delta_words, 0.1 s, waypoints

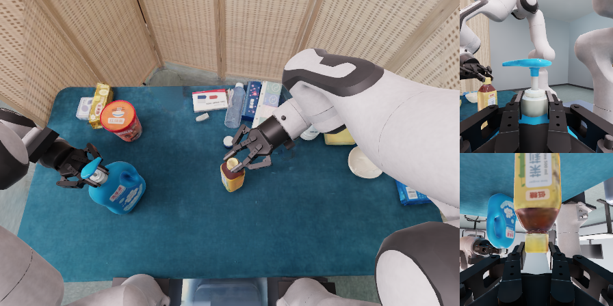R 14 619 217, -78 40 -48, 52 -1 -86, 28. L -338 617 177, 88 -13 -45, -45 -1 -89, 28. Camera 849, 0 93 37, 100 -1 0

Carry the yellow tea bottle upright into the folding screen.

R left 7 down 11 away 2 ccw 1 tipleft 2 close 28 L left 9 near 5 cw 2 tipright 1 close 28
